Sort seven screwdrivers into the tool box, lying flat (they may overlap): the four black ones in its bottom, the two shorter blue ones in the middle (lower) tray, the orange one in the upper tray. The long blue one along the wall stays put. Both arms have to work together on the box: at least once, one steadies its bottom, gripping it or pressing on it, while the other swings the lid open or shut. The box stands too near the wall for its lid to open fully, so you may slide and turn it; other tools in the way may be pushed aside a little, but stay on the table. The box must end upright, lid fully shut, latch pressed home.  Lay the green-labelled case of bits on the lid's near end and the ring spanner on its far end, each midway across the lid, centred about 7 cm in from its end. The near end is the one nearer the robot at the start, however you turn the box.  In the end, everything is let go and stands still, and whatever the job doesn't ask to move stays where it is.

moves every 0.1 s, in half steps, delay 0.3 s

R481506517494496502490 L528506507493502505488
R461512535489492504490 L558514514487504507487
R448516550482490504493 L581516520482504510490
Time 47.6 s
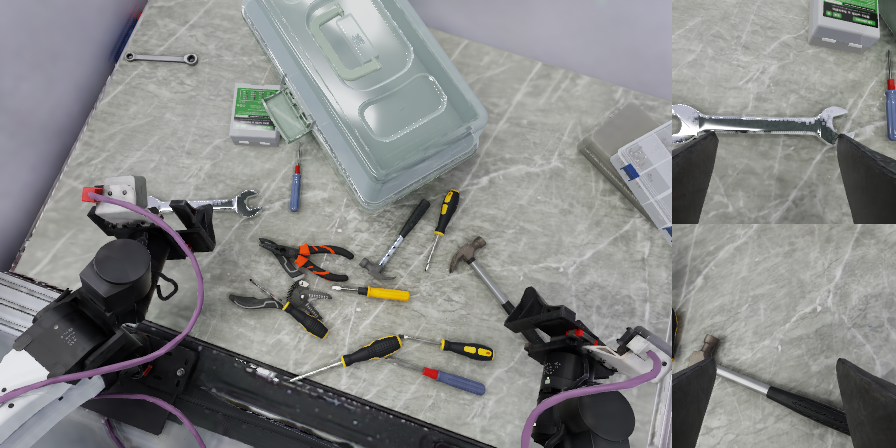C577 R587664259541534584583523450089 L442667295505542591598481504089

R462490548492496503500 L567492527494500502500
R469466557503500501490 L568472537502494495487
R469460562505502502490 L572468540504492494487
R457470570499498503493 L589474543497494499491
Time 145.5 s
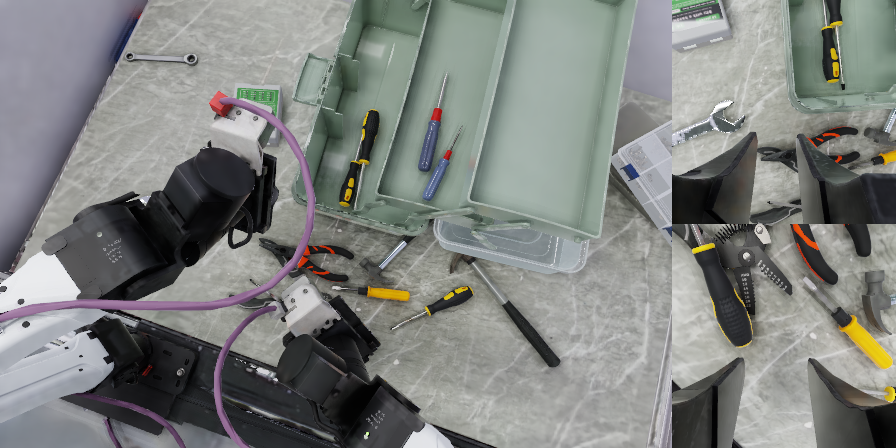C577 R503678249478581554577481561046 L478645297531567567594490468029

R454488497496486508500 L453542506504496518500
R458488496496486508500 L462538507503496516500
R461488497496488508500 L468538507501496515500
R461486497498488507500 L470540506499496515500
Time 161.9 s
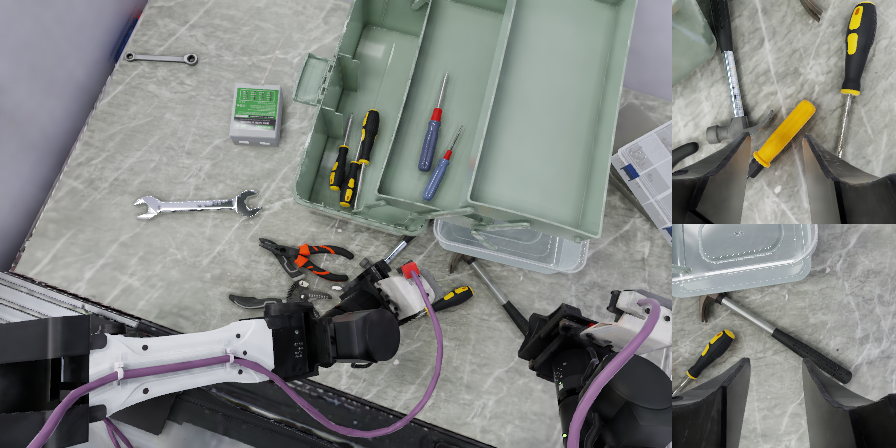C577 R579652253527563573593501464038 L528677263564560547558502418039

R495516487494488502500 L569476473506516487500
R495516487495490504500 L560476477504514488500
R494514489495490504500 L552474479504512488500
R495514491495492504500 L546474481504510488500
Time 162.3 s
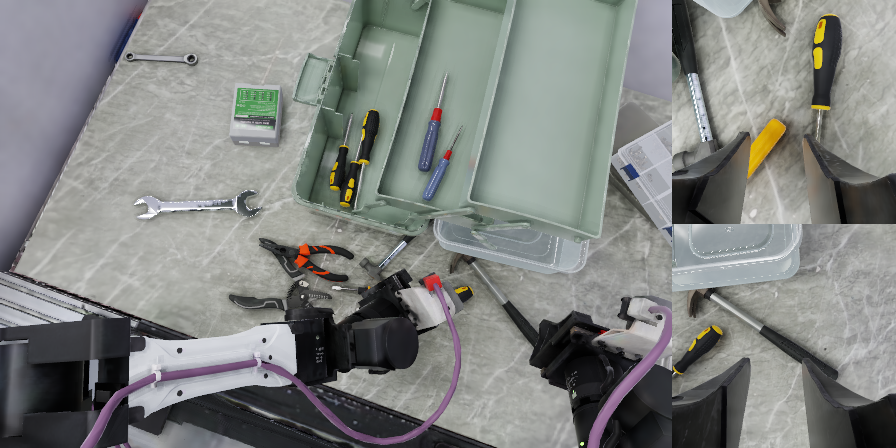C577 R581652251526563573595499468038 L535678260568559543552502415039

R495516491495492504500 L546474481504510488500
R493516492495492504500 L546474481504510488500
R494516489495492504500 L546474481502510489500
R493512492495492504500 L541472485502508489500
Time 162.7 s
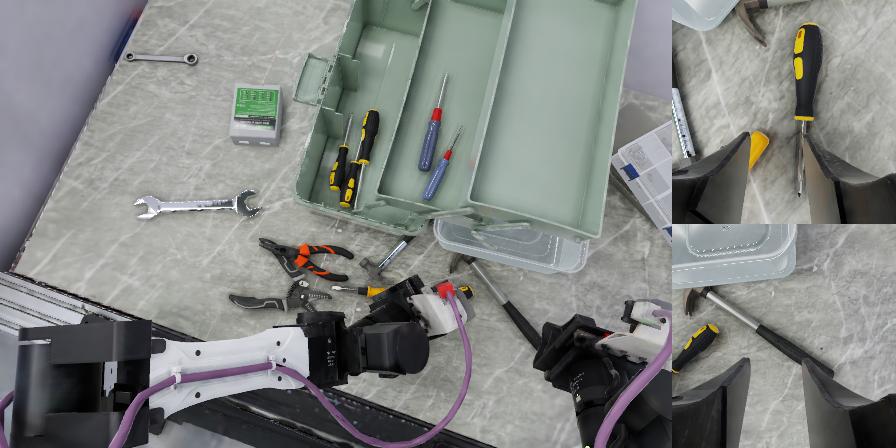C577 R582652250525563573595499468038 L538679259570559541549502413039

R493512492495492504500 L538472487502508489500
R491512493496492506500 L532472489502506489500
R489512493496492506500 L530474487503506490500
R489512493496494506500 L530472489503506490500
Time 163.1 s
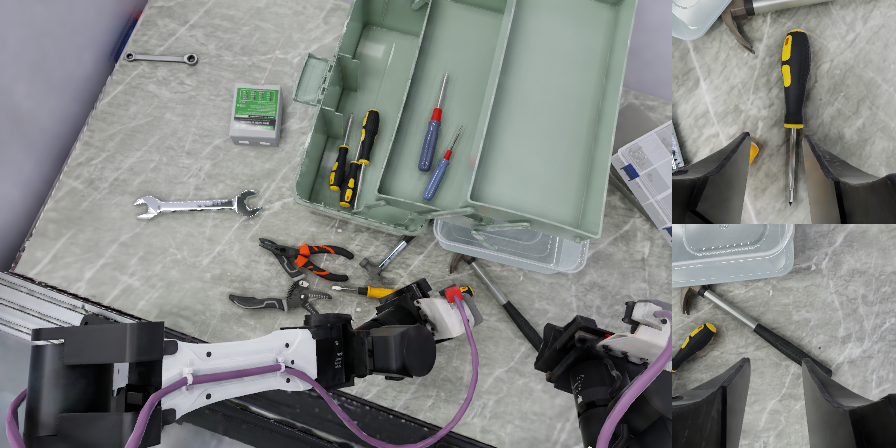C577 R582652250525563573595498469038 L541679258571558540548502412039

R489512493495492504500 L530472489503506490500
R492510494497494503500 L525476491503504490500
R494508496 L515484495502504493500
R497506497 L506494498
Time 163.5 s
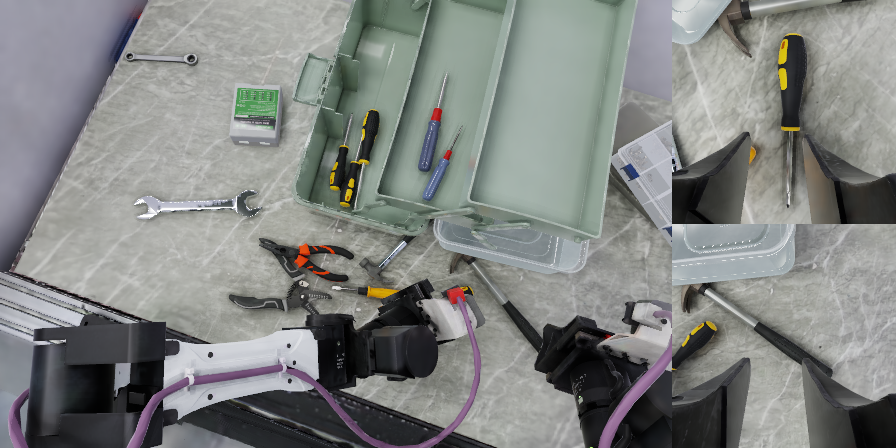C577 R582652250524564573595499469038 L542678257572558539547502412039

hold
hold
hold
hold
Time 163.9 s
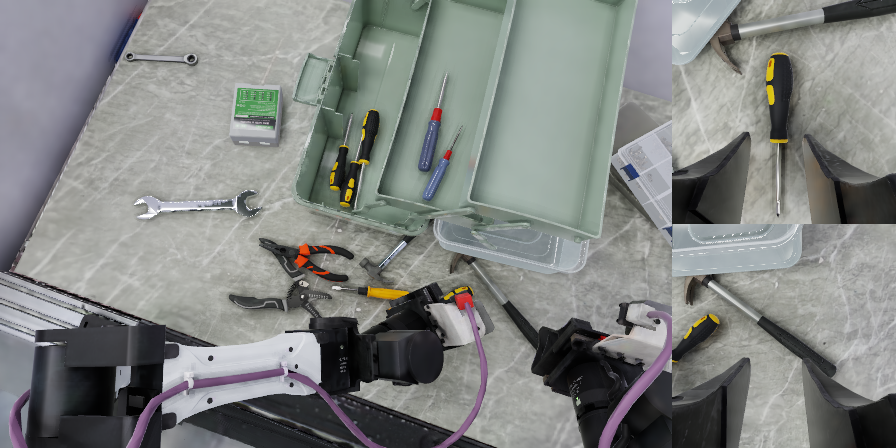C577 R581654249521565573596500472038 L545676256575554538545501411039

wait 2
L506520504
L513536506
L517546507
L518544504
L517524507
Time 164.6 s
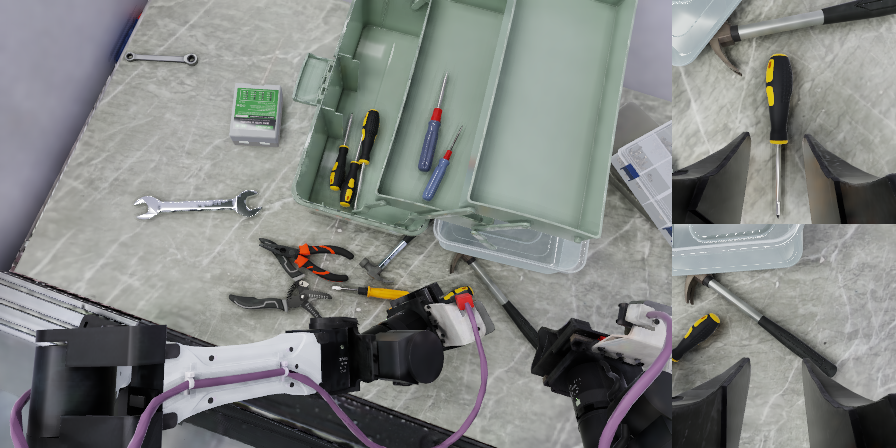C577 R581654249521565573596500472038 L545676256575554538545501411039

L520508508500498494500
L520500508502498493500
L517504511
L512510511
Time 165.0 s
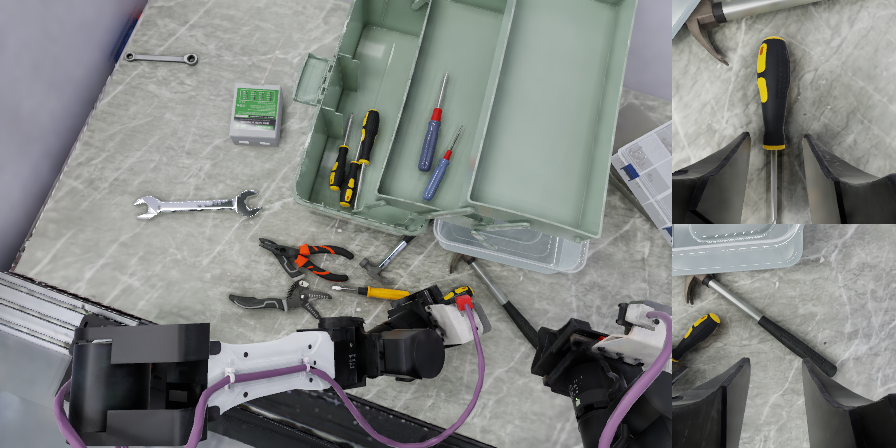C577 R581654249521565573596500472038 L546685256573557538544502410039

L510512511
L510512511
L510506511
L506502511
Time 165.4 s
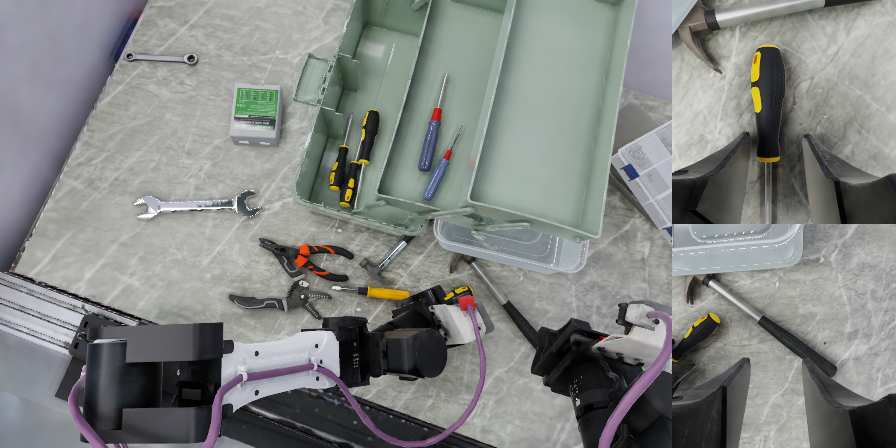C577 R581654249521565573596500472038 L548687256574555537544502410039

L501502510
L500502511
L500502511
L500502511
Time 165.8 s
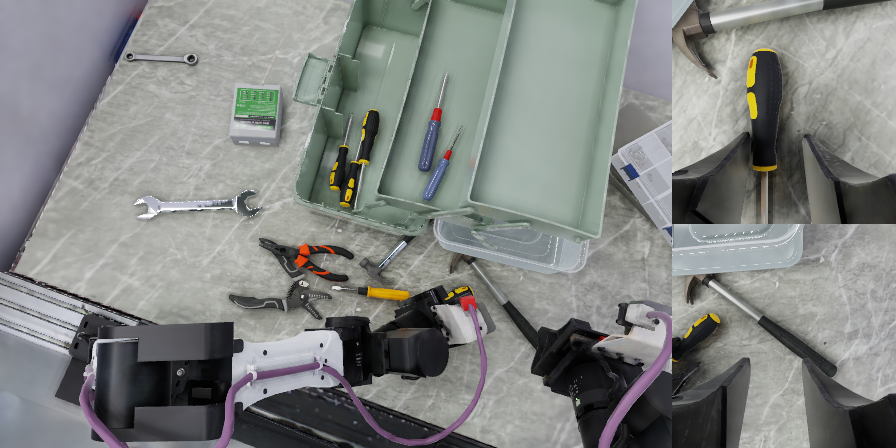C577 R581654249521565573596500472038 L550688256575554538544501410039

L499502509
L498502507
L499502503
hold
hold
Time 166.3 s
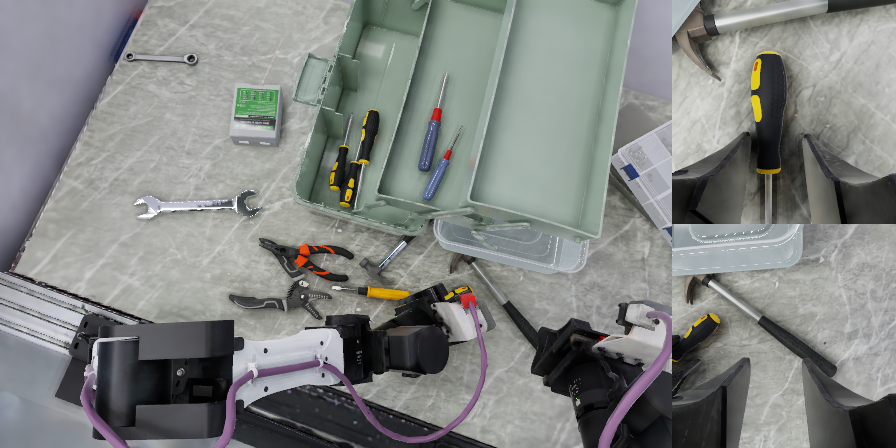C577 R581654249521565573596500472038 L550688257575554538544501410039

hold
L498502501498500501461
L498502501498500501461
L498502501498500501474
L496502501501500502483
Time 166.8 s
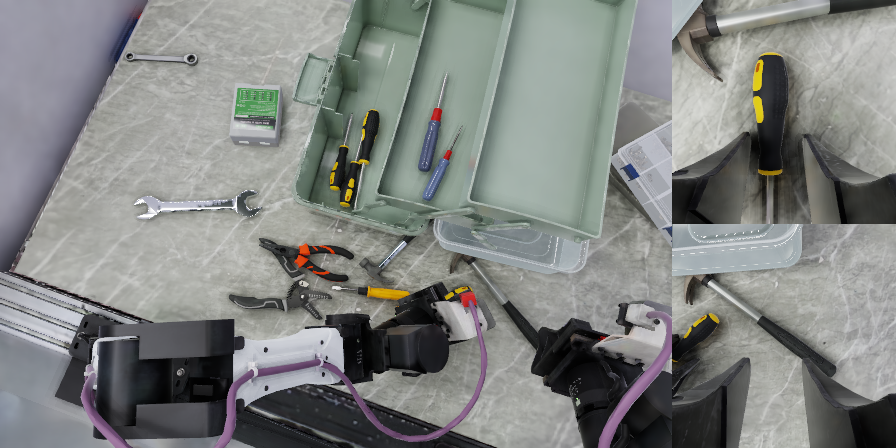C577 R581654249521565573596500472038 L550688257575554538545501410033

L496504501501500502483
L496504501501500502483
L498504501
L498502501
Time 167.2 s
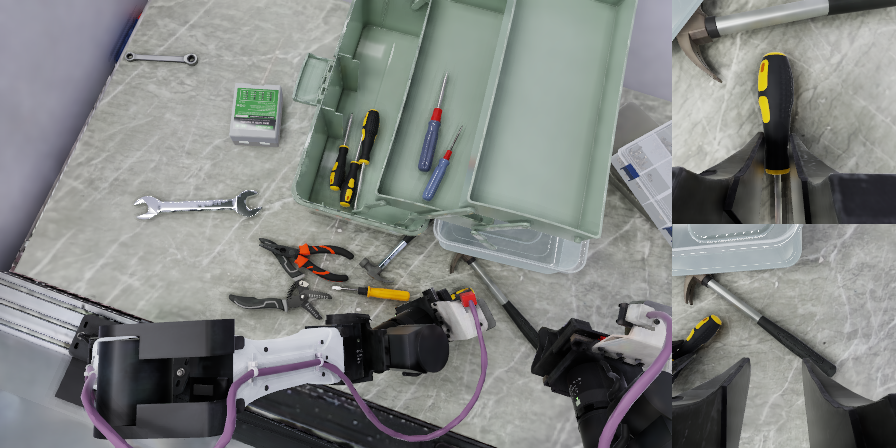C577 R581654249521565573596500472038 L550688257575554538544501410018

R489506504497490499500 L486476496498498501490
R477512506495480498500 L476448492496496499490
R467516509492470496500 L466422487496494499490
R469514509492472496500 L467424486495494498490
R462514511492468496500 L464410496493490492490
R458518513490464497500 L456412507492486490490
R452520513490458497500 L442416516489484493490
R452522513490456497500 L437410525488482491490
